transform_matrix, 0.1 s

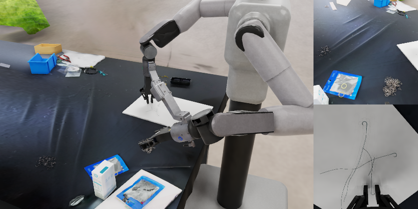R 431 -15 23, 0 1 -100, 81 58 0, 12. L 251 426 159, 74 -32 -59, -37 -93 3, 70. Camera -46 1151 758, 30 -80 -51, -94 -35 -1
right matrix: -0.582 0.813 -0.001 0.431 0.813 0.582 0.010 -0.015 0.009 0.005 -1.000 0.023; gripper: 0.012
left matrix: 0.554 -0.373 0.744 0.251 -0.198 -0.928 -0.317 0.426 0.808 0.028 -0.588 0.159; gripper: 0.070

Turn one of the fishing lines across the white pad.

right matrix: -0.586 0.810 0.006 0.431 0.810 0.586 0.004 -0.017 0.000 0.007 -1.000 0.020
